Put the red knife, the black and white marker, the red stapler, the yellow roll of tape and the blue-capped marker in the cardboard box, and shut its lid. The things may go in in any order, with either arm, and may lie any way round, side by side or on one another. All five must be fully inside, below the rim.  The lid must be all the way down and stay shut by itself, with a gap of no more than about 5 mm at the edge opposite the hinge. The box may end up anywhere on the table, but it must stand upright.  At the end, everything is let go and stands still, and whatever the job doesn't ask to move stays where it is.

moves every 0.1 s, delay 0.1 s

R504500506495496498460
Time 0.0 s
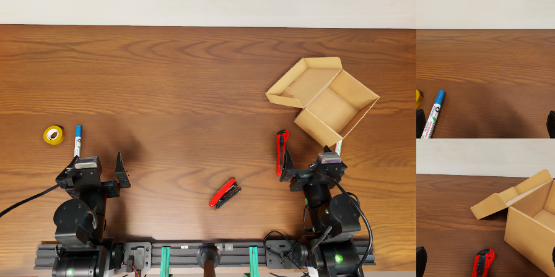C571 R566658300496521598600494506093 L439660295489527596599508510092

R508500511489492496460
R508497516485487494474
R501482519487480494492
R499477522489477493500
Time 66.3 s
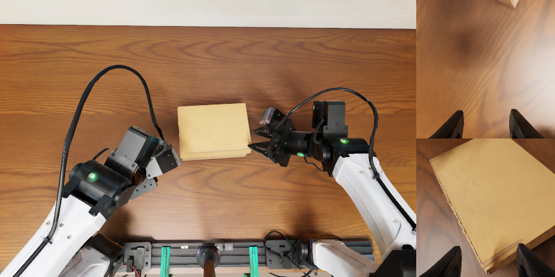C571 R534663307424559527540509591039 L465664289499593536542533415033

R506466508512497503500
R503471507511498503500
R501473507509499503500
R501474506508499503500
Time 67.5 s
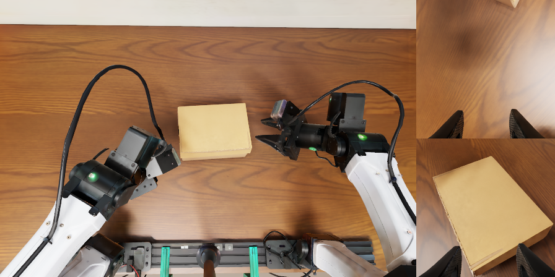C571 R536653310422554531537500593039 L465664289499593536542533415034

hold
hold
hold
hold
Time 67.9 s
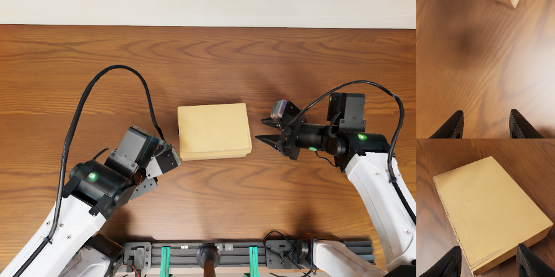C571 R536653310422554531537500593039 L465664289499593536542533415034

hold
hold
hold
hold
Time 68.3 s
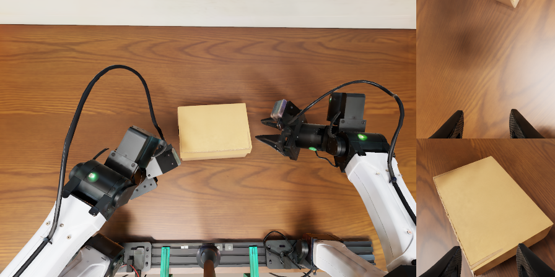C571 R536653310422554531537500593039 L465664289499593536542533415034

hold
hold
hold
hold
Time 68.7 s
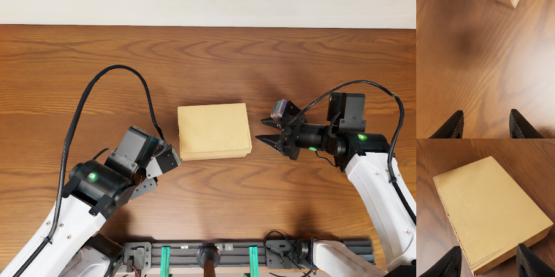C571 R536653310422554531537500593039 L465664289499593536542533415034

done
